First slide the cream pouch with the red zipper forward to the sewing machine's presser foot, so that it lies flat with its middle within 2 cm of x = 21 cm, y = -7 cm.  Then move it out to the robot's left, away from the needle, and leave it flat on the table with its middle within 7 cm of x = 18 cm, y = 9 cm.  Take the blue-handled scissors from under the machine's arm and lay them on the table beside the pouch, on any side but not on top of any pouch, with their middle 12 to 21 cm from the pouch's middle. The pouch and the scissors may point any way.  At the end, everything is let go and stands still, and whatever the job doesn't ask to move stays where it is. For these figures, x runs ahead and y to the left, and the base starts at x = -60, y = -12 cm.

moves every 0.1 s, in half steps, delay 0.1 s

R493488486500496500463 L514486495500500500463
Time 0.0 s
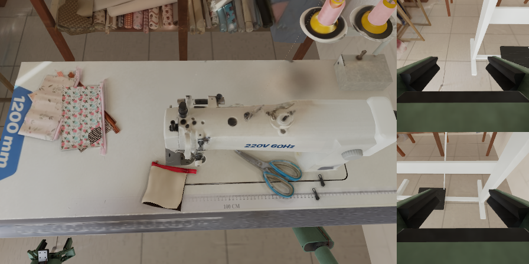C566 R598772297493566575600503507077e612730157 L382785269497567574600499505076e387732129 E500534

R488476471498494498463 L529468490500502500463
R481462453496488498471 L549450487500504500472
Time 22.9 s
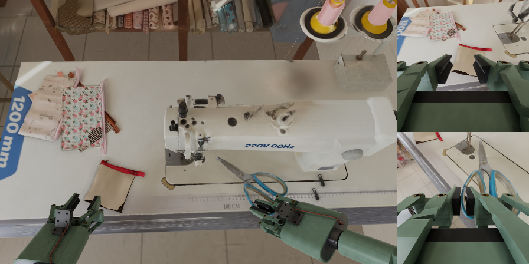C566 R541679280449576540562500579008e592686220 L439677285509567574599499489038e380676211 E500534

R482512501
R482512501
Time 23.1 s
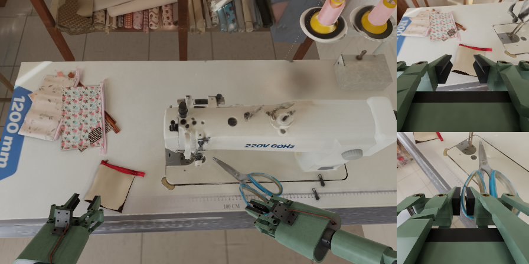C566 R538681280449576540561500579008e590688219 L439677285509567574599499489038e380676211 E500534

R480514503
R476516502500502498493
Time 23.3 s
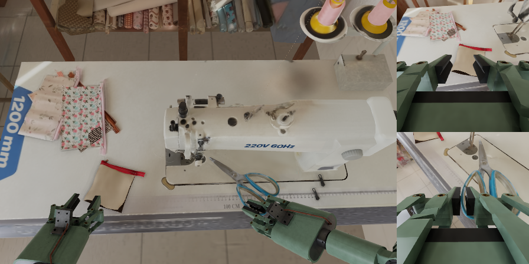C566 R536682280449576540561500579008e589688218 L439677285509567574599499489038e380676211 E500534

R476516502
R476514502
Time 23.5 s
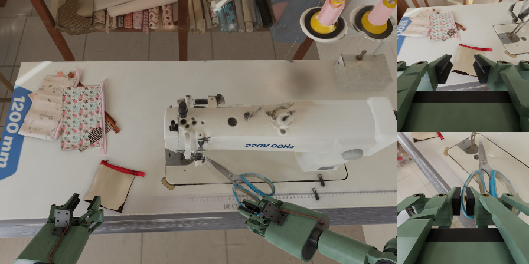C566 R534684280450576540562499578008e588689218 L439677285509567574599499489038e380676211 E500534

R476516502
R482512503
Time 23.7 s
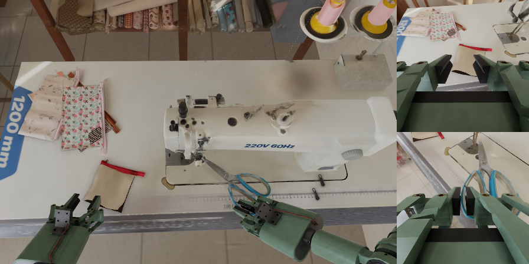C566 R531685281450576541562499578008e587690217 L439677285509567574599499489038e380676211 E500534

R480508501
R474506502
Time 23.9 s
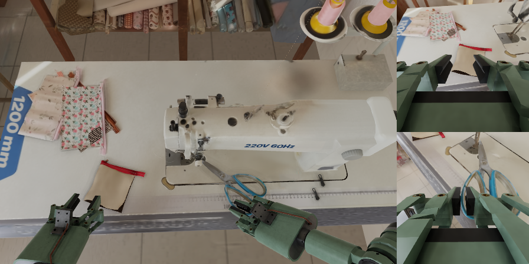C566 R529686281450576540562499578008e586691216 L439677285509567574599499489038e380676211 E500534

R472506502
R472506502
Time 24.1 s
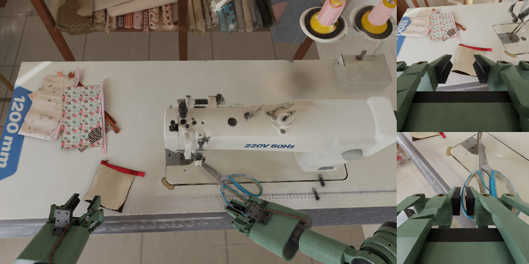C566 R526687281450577540562499578008e584691216 L439677285509567574599499489038e380676211 E500534

R472506502
R472506500
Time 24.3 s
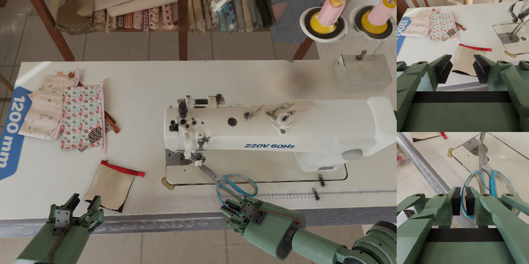C566 R523688281450577540562499578008e583691215 L439677285509567574599499489038e380676211 E500534

R472506500
R480504503
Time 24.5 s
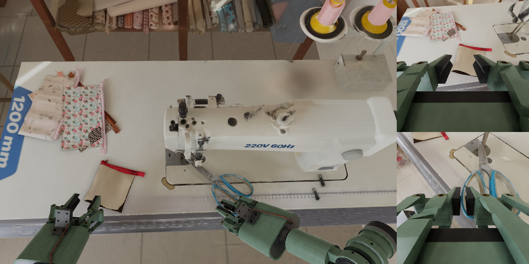C566 R521689281450577540562499578008e581691215 L439677285509567574599499489038e380676211 E500534

R480502503
R476500500
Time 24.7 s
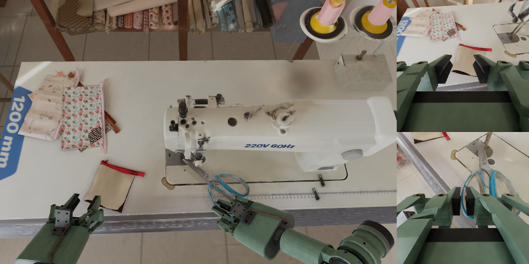C566 R518689281450577540562499578008e580691214 L439677285509567574599499489038e380676211 E500534

R472500500
R470500502
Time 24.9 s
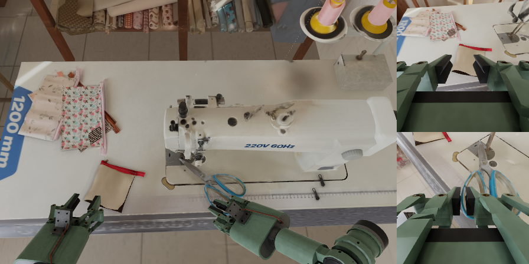C566 R517689281450577540562500578008e579690214 L439677285509567574599499489038e380676211 E500534

R470500502
R472498502
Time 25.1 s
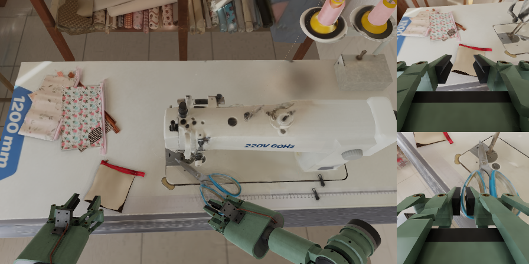C566 R513689282450577540562500578008e576690214 L439677285509567574599499489038e380676211 E500534

R474500502
R478500501
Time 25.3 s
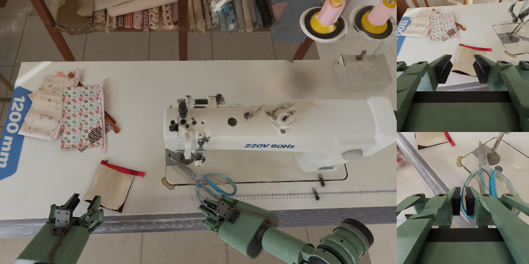C566 R511689282450577540562500578008e575689214 L439677285509567574599499489038e380676211 E500534

R480500501
R482500501
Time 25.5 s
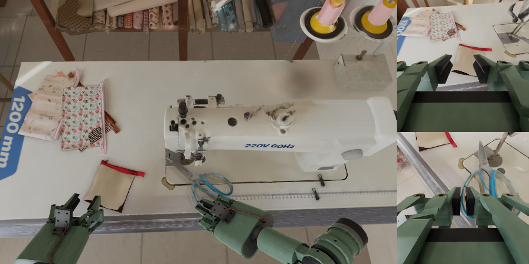C566 R508689282450577540562500578008e573689213 L439677285509567574599499489038e380676211 E500534

R482500501
R484500501
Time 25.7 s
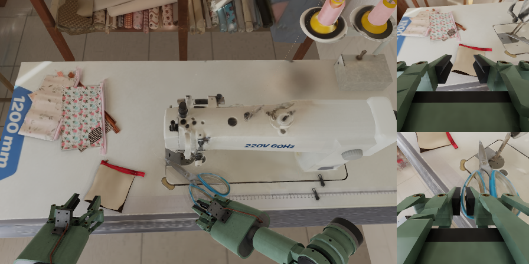C566 R506689282450577540562500578008e573688213 L439677285509567574599499489038e380676211 E500534

R484500501
R486500503
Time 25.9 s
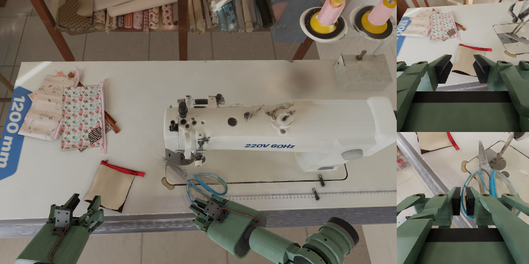C566 R505689282450577540562500578008e572688213 L439677285509567574599499489038e380676211 E500534

R488500501
R490500501
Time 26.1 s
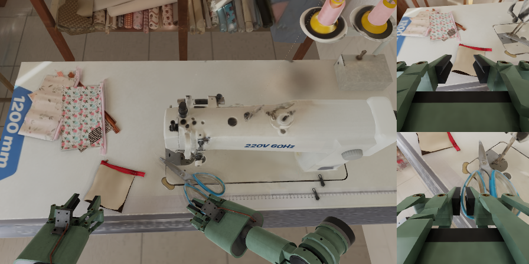C566 R503689282450577540562500578008e571688213 L439677285509567574599499489038e380676211 E500534

R490500501
R492500501
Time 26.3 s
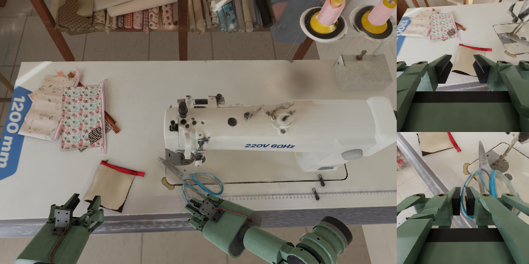C566 R502689282450577540562500578008e570687213 L439677285509567574599499489038e380676211 E500534

R492502501
R492500501
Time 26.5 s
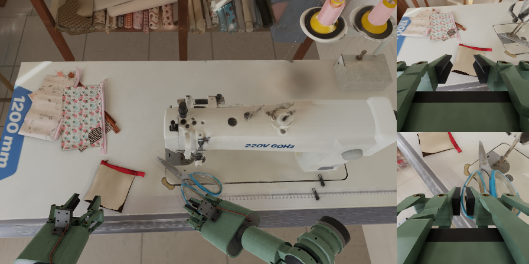C566 R501689282450577540562500578008e570687213 L439677285509567574599499489038e380676211 E500534

R492500499
R492500499
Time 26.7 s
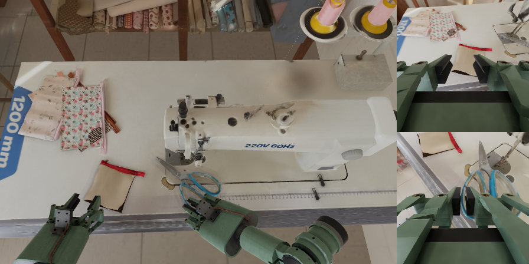C566 R500689283450577540562500578008e569687213 L439677285509567574599499489038e380676211 E500534

R492500501
R494500502
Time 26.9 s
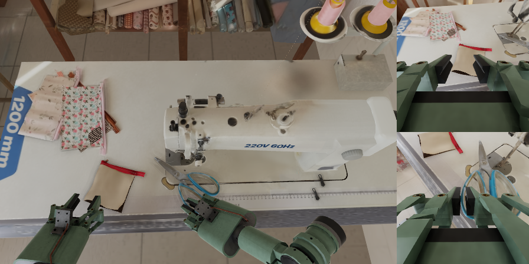C566 R499689282450577540562500578008e569687213 L439677285509567574599499489038e380676211 E500534

R492500501
R492500501
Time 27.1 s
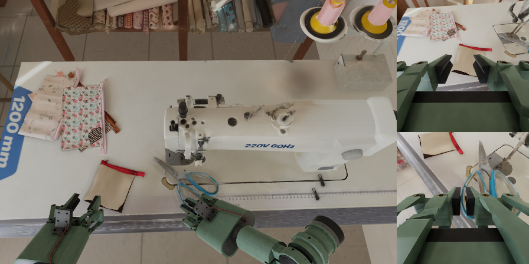C566 R498689283450577540562500578008e568687213 L439677285509567574599499489038e380676211 E500534

R492500501e506498504
R494500500e508498505
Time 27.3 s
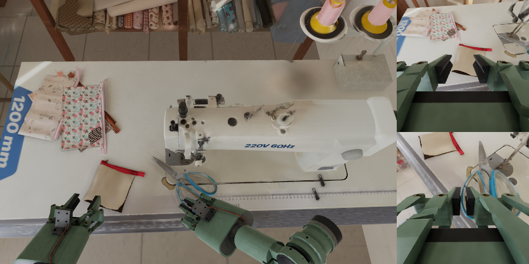C566 R497689283450577540562500578008e568686213 L439677285509567574599499489038e380676211 E500534

hold
hold
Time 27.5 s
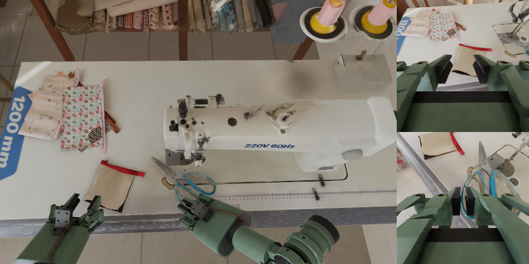C566 R497690283450577540562500578008e569686213 L439677285509567574599499489038e380676211 E500534

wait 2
R500512502500502500493
R500524502
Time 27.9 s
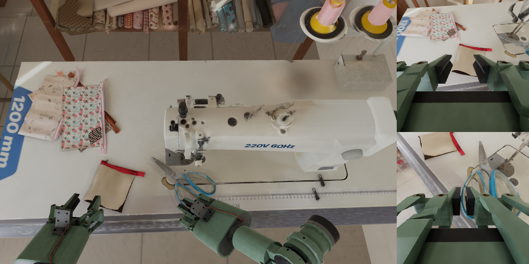C566 R497690283450577540562500578008e569686213 L439677285509567574599499489038e380676211 E500534

R500530500500504502493
R500522500
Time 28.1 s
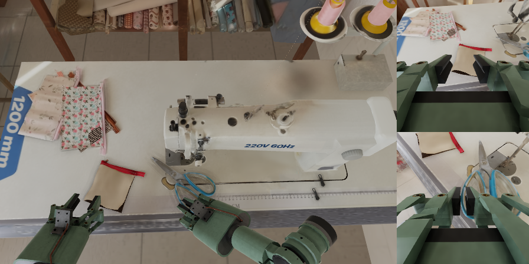C566 R497691283450577541563500578008e569687212 L439677285509567574599499489038e380676211 E500534

R500516500
R500514500
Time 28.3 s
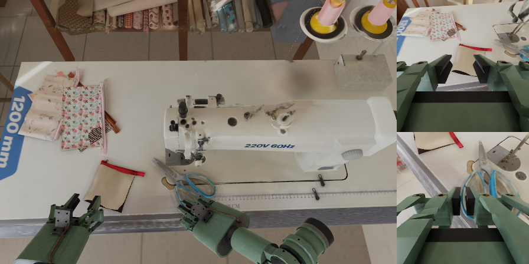C566 R497695283450576541564501577008e570690211 L439677285509567574599499489038e380676211 E500534

R500508500500500500520
R500502500500500498520
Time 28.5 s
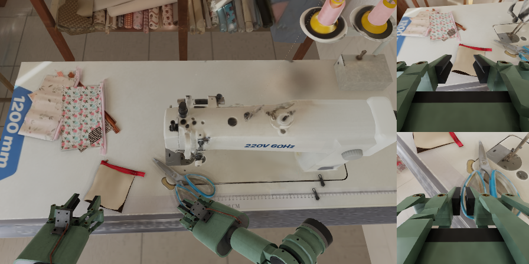C566 R497696283450576541564501577008e570691210 L439677285509567574599499489038e380676211 E500534

R500500500500500498518
R500500500500500500505
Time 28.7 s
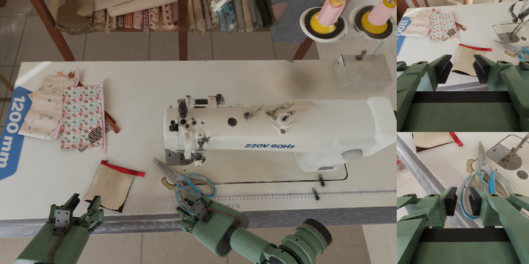C566 R497696283450576541564500577023e570691210 L439677285509567574599499489038e380676211 E500534

hold
hold
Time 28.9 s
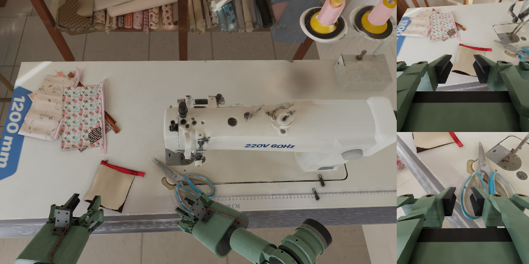C566 R497696283450576542564500577026e570690210 L439677285509567574599499489038e380676211 E500534

hold
R500478500
R500456500
R509436485500500500514
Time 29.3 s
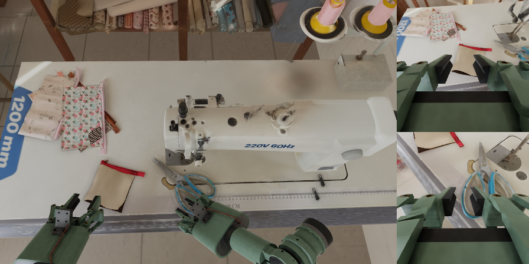C566 R497693283451577541564500577026e569689211 L439677285509567574599499489038e380676211 E500534

R518424469500500500514
R527426452500500500511
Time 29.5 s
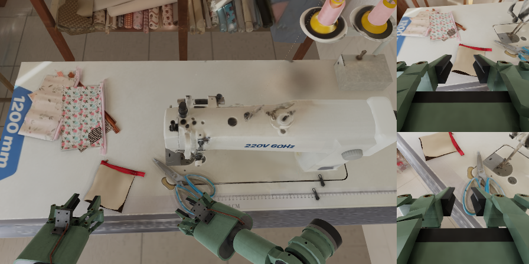C566 R498686281451577541564500577032e568685213 L439677285509567574599499489038e380676211 E500534

R534432440
R520462463
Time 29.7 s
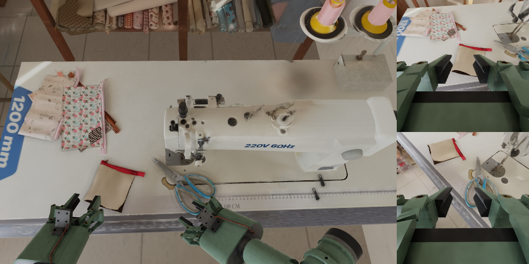C566 R501679275451577541564500577038e567682215 L439677285509567574599499489038e380676211 E500534

R505488492e508496506
Re510502505
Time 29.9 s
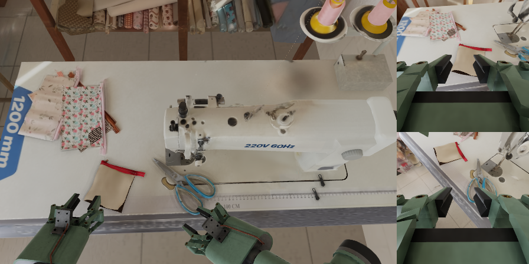C566 R503675272451576541564500577038e567680216 L439677285509567574599499489038e380676211 E500534

hold
hold
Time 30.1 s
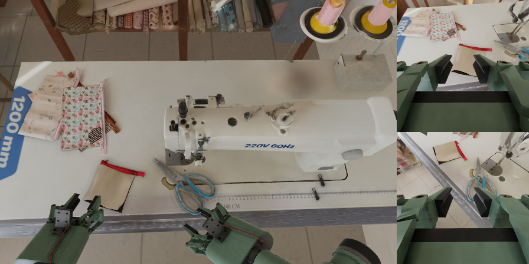C566 R503675272451577541564500577038e568680216 L439677285509567574599499489038e380676211 E500534

hold
hold
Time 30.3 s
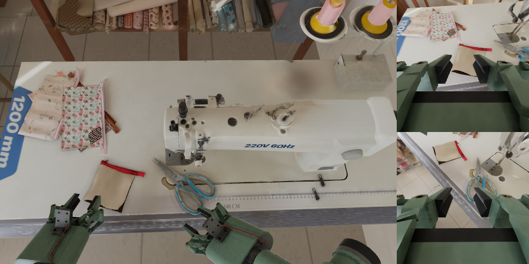C566 R503675272451577541564500577038e568680216 L439677285509567574599499489038e380676211 E500534

hold
hold
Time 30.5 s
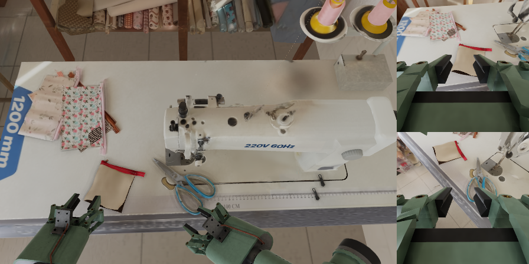C566 R503675272451577541564500577038e568680216 L439677285509567574599499489038e380676211 E500534

hold
hold
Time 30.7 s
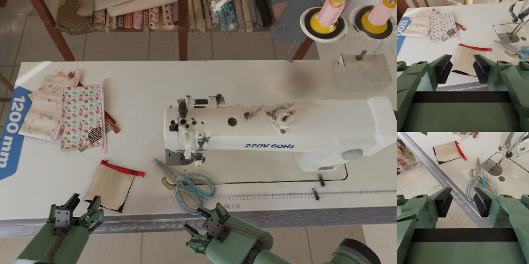C566 R503675272451577541564500577038e568680216 L439677285509567574599499489038e380676211 E500534

hold
hold
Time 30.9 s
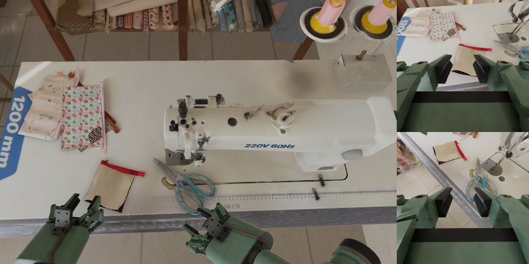C566 R503675272451577541564500577038e568680216 L439677285509567574599499489038e380676211 E500534

hold
hold
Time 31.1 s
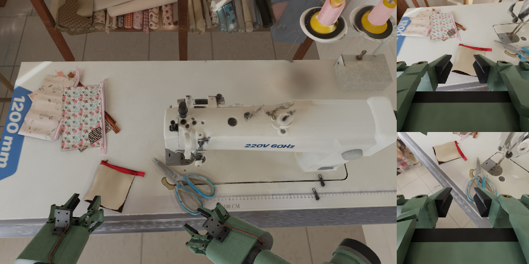C566 R503675272451577541564500577038e568680216 L439677285509567574599499489038e380676211 E500534

hold
hold
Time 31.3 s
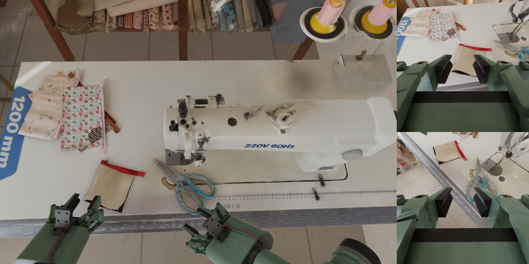C566 R503675272451577541564500577038e568680216 L439677285509567574599499489038e380676211 E500534

done
